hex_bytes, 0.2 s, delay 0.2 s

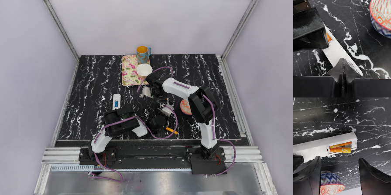R 100 898 514, 0 97 23, 4 -23 97, 63. L 114 920 438, 50 21 84, 85 8 -53, 0. Camera 958, -1 86 50, 100 1 0

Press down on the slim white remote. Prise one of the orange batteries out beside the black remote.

8038408267D87D488961D80A7FF8047F1812801FFF
